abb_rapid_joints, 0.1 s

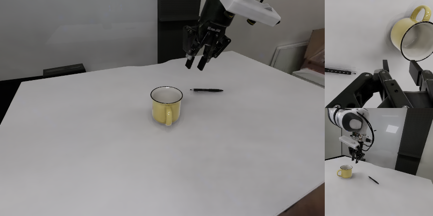R joints -3 23 7 -123 22 153 -8, 605 63 166, 13 22 -97, 11 97 24, 38. Camera 260 346 341, 70 -37 -61, -45 -89 2
MoveAbsJ [-2.8,23.0,6.6,-122.7,21.8,153.0,-8.2], vmax, fine, tool0;
g_MoveTo 38.0;

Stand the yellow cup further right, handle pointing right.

MoveAbsJ [6.0,22.8,0.8,-119.4,15.7,146.2,13.4], vmax, fine, tool0;
g_MoveTo 38.1;
